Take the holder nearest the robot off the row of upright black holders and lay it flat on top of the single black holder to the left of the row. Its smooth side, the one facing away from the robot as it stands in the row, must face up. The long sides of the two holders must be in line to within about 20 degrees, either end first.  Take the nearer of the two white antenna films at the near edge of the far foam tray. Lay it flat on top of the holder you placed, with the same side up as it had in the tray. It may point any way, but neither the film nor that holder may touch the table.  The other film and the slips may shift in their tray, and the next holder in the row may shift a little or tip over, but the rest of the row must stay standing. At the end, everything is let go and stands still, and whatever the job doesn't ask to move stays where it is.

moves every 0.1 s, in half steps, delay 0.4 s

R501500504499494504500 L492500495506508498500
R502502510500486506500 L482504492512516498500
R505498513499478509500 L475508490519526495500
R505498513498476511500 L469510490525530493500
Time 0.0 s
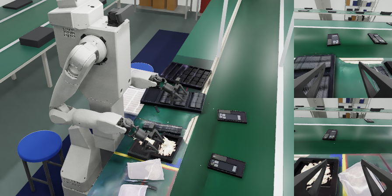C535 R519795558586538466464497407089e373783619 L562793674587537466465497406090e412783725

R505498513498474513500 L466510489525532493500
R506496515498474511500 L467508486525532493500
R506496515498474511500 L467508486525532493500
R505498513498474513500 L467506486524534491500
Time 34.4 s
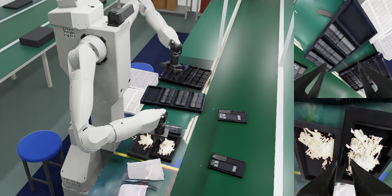C535 R516819592495600508598507479032e430754526 L544782725493600496451500587084e489685808

R498508505e495518515
R496510508e491520516
R487516511
R484516510502498506500
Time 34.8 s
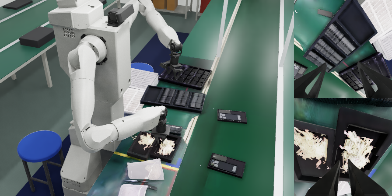C535 R519819592501600501598499482021e433754526 L544782725493600496451500587084e489685808

R490510508
R496504506
R496500506e495510508
R494498507e494508507
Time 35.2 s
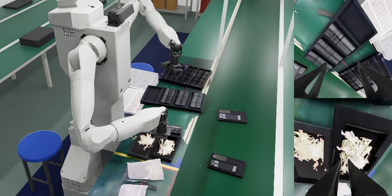C535 R520821592502600501598498482021e432756528 L544782725493600496451500587084e489685808

R490500508
R492500507
R494498507
R494498507
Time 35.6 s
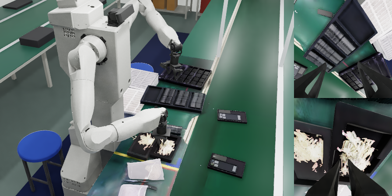C535 R520822592502600501599498483021e432757529 L544782725493600496451500587084e489685808

R497498503
hold
R498500507
R496502512
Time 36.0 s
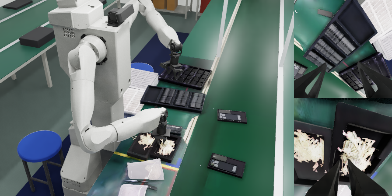C535 R520822592501600501598499483021e432758529 L544782725493600496451500587084e489685808

R495502515
R493502515
R496504508e492514514
R499506503e490516514
R497510503
R498510501
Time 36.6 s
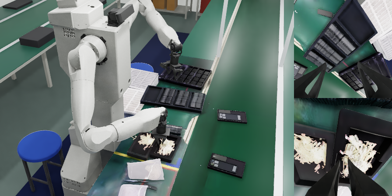C535 R519822594500600502599500483021e432758530 L544782725493600496451500587084e489685808

R502508499
R499510498
R499510498
R497510499e488514513
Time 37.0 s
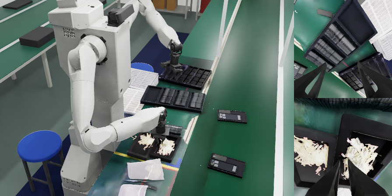C535 R519823595500600502599500483021e431761532 L544782725493600496451500587084e489685808

R499510498e488516515
R496516501
R496514501
R500500500
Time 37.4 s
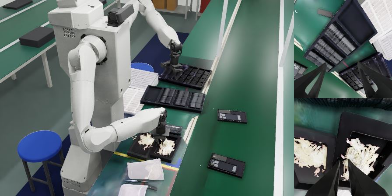C535 R519824595501600502599500483021e430761532 L544782725493600496451500587084e489685808

R500500500
hold
hold
R500504500500500500494
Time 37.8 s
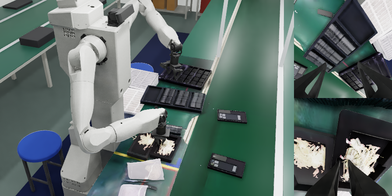C535 R519825595501600502599500483021e429763534 L544782725493600496451500587084e489685808

R500504500500500500494
R500504500500500500489
R497504499500500500493
hold
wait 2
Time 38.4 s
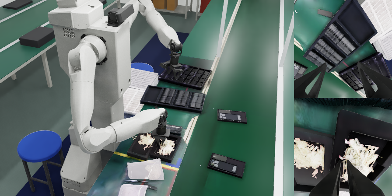C535 R520825595501600501599499483012e429763534 L544782725493600496451500587084e489685808

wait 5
R498494501513500500500
R498486501525500497500
R495482498533500496500
R494478489536502493500
R495478487538502493500
R491480488538500494500
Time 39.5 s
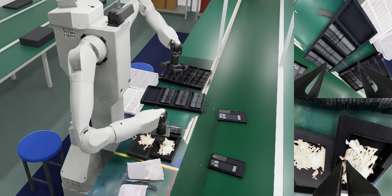C535 R520824596502600508599500484009e427764534 L544782725493600496451500587084e489685808

R495480491538500494500
R498480488537502495500e458506507
R498480488537502495500e461506510
R498480494538502494500
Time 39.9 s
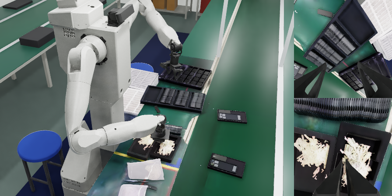C535 R520819596506594535599500484009e417764534 L544782725493600496451500587084e489685808

R499480503537502495500
R500480506534502494500
R508478523519500495500
R512478538
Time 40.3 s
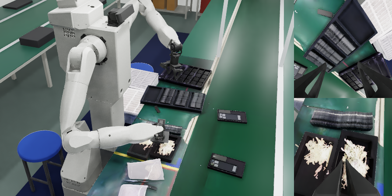C535 R519815594510582556599500484009e410764534 L544782725493600496451500587084e489685808

R513480540
R516476532499500496500
R516480522
R515482518495500498500
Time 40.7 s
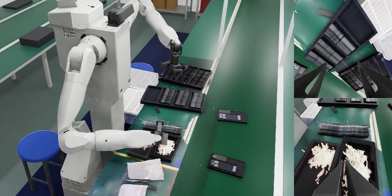C535 R518812596511567573599502483009e406766536 L544782725493600496451500587084e489685808

R512484515
R512484515
R511484513
R511486513497502497500
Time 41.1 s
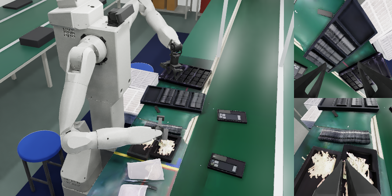C535 R519810603511567573599502484009e407767538 L544782725493600496451500587084e489685808

R511486513
R510486509497500499500
R510490503
R512490498
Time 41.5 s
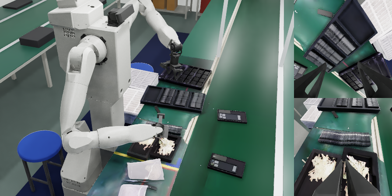C535 R519809606511568572599502483009e409768539 L544782725493600496451500587084e489685808

R509492497
R508492497
R506494498
R504496501
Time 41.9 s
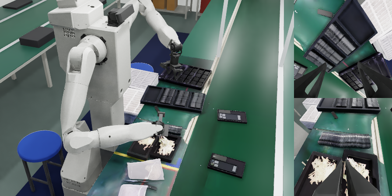C535 R520808608511569572599502483009e409769540 L544782725493600496451500587084e489685808

R502498499
R502498499
hold
hold
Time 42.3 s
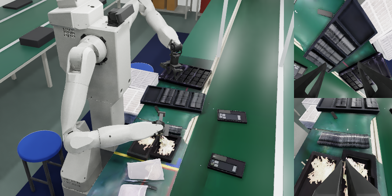C535 R520808607511569571599501483009e410769539 L544782725493600496451500587084e489685808

R498500530491496499500
R496500559482490498500
R500494551489492498500
R503490550489492498500
R505496554482492498500
R502496570480488497500
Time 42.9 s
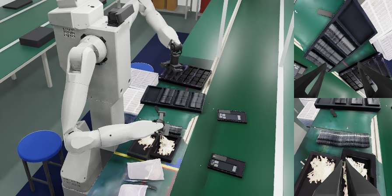C535 R520808610510573567599500484009e411769540 L544782725493600496451500587084e489685808

R504490556490492497500
R504492552489492498500
R504498556480492499500
R501500572478488497500
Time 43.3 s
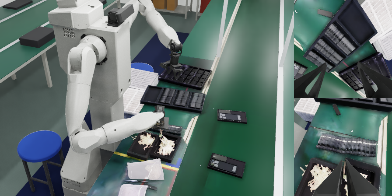C535 R519809621507581558600499491009e418771542 L544782725493600496451500587084e489685808

R507490555490492495500
R508492550490492495500
R504504552482492498500
R498510571478488499500e566512546
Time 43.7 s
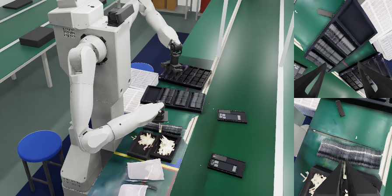C535 R518810630503587550600498496009e426773545 L544782725493600496451500587084e489685808

R507496555489492498500e545514541
R507498555490494497500
R500510558483492500500
R500516570478488499500
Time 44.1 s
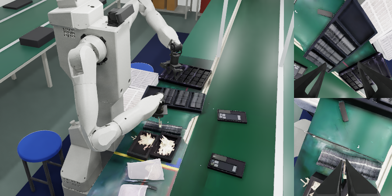C535 R518811643501593538600497504009e437774551 L544782725493600496451500587084e489685808

R505498556489492498500
R510496552488494496500
R507508553482492498500
R501516568478488499500
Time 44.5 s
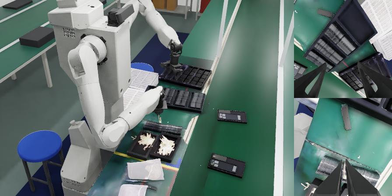C535 R517812652500596528600497509009e446776557 L544782725493600496451500587084e489685808

R505500556489492498500
R510496550490494497500
R510504543486494497500
R505512543484492497500
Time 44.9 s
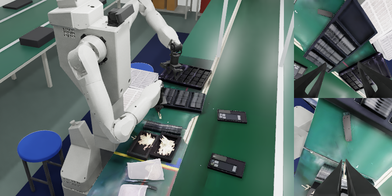C535 R517815665498599515599499517009e460774566 L544782725493600496451500587084e489685808

R502502546489494500500
R503500537493496498500
R505504524495498498500
R498508518
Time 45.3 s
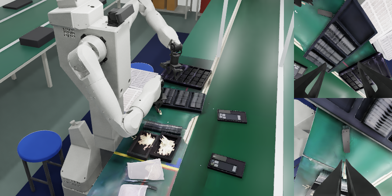C535 R517816675499600505598500522009e470772575 L544782725493600496451500587084e489685808

R495512510
R495512510
R492514514
R493510509
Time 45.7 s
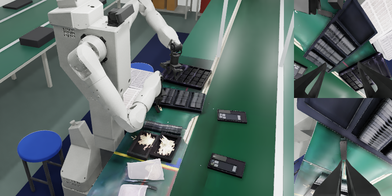C535 R517815683501600502597499525009e475771583 L544782725493600496451500587084e489685808

R495510510
R496512508
R496510506
R495506504
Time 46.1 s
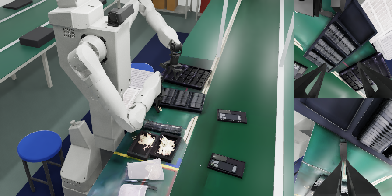C535 R517817684500600500597500525009e475772585 L544782725493600496451500587084e489685808

R498504501
R498504501
R498504501
R498504501
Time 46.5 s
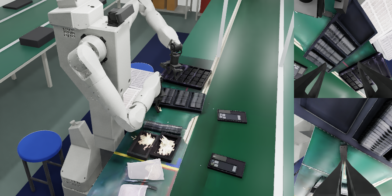C535 R516818685500600500597500525009e474773586 L544782725493600496451500587084e489685808

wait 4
R494506513
R487510524
R485508523
R485506523
R491506516
R493508515
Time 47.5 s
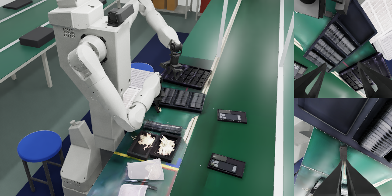C535 R516819686501600500597499525009e473774587 L544782725493600496451500587084e489685808

R492504514
R495508508
R498512501
R499510498
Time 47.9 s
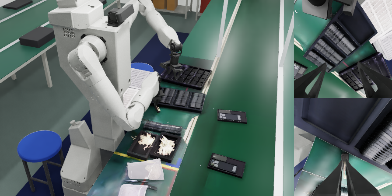C535 R514821690501600500597499525009e471776591 L544782725493600496451500587084e489685808

R499508498
R500508500
R501508497e483512511
R499506498e479514512
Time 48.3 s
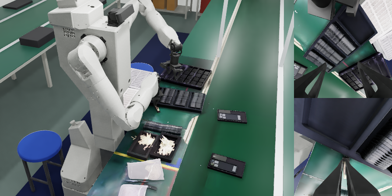C535 R513823692500600500597500525009e470777593 L544782725493600496451500587084e489685808

R496504501
R496502499
hold
hold
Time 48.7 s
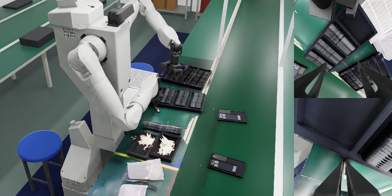C535 R513824691501600500597499525009e468778593 L544782725493600496451500587084e489685808

R499500498499498503511
R499500498499498503511
R500500500500500500507
hold
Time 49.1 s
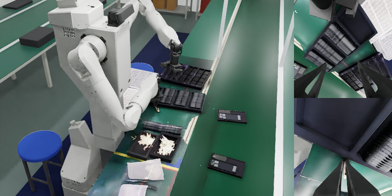C535 R513824692501600500597499524009e467779594 L544782725493600496451500587084e489685808

hold
hold
R502486499
R500472500
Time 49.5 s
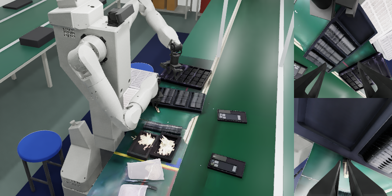C535 R513825691500600500597500525018e467779594 L544782725493600496451500587084e489685808

R503446490515496505532
R511428479530494506531
R514422467537496508518
R504436458536496510500
R491468476521496510500
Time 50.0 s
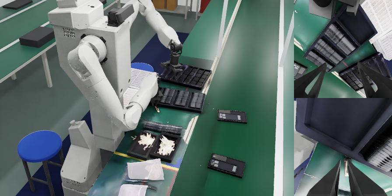C535 R512821692498600502596501526025e467779593 L544782725493600496451500587084e489685808

R486496492506498504500
R491506503
R495500504
hold
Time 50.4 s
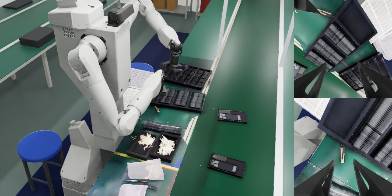C535 R516805686494597525596498529050e462780586 L544782725493600496451500587084e489685808

hold
hold
hold
hold
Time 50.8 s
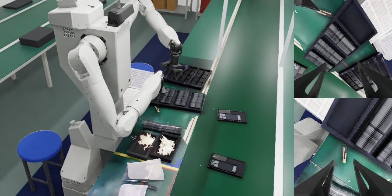C535 R515806686493596527595499530050e460780585 L544782725493600496451500587084e489685808

hold
hold
hold
hold
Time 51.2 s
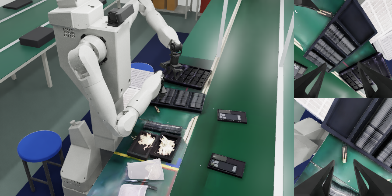C535 R515806686493596527595499530050e460780585 L544782725493600496451500587084e489685808

hold
hold
hold
hold
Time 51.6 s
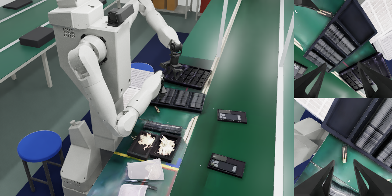C535 R515806686493596527595499530050e460780585 L544782725493600496451500587084e489685808

done
